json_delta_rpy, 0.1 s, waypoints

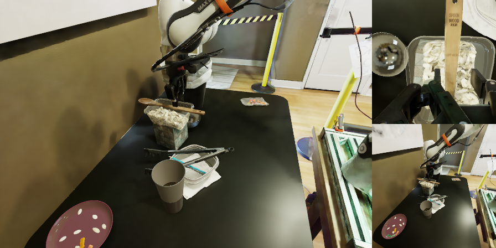R 654 -30 234, 1 1 -100, 4 100 1, 45. Camera 358 562 604, 33 -74 -59, -92 -38 -5

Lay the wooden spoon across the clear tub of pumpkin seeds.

{"arm": {"position": {"x": -2.5, "y": -2.5, "z": 69.2}, "rotation": {"roll": -0.5, "pitch": 1.0, "yaw": -0.3}}}
